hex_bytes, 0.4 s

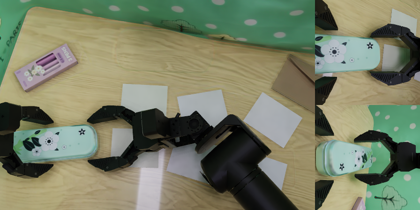R -154 752 146, -94 34 -8, -8 0 100, 87. L -240 749 140, 50 87 7, 8 3 -100, 92. Camera 766, 0 96 30, 100 0 0

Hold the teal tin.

7FC800803800800800A4680F80380A7CB8077E5260
